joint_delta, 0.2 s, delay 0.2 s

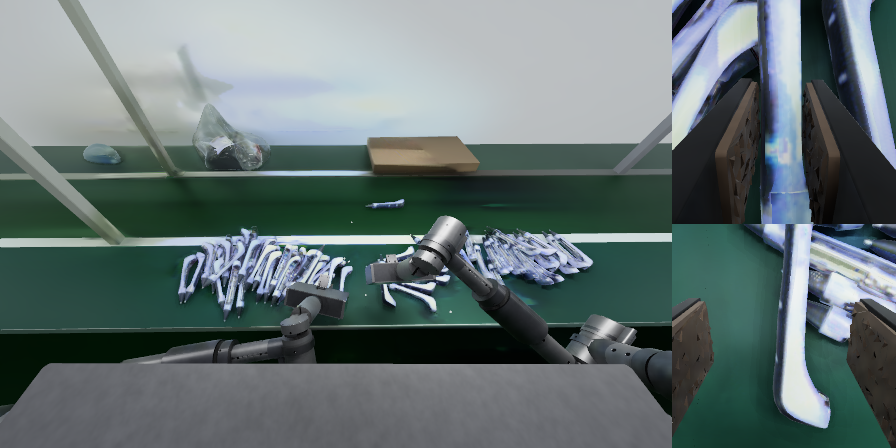R joints 121 -94 -116 -110 12 103 49, 434 -149 91, 42 4 -91, 6 -100 -1, 50. L joints 70 110 -27 -95 24 82 -70, 424 28 45, 64 -16 -75, -23 -97 1, 15. Torso joints 199. Base. Camera 84 1 695, 69 0 -73, 0 -100 0

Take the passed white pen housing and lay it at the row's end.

R497493500503485506518501 L502499502505502494496494 B500500500
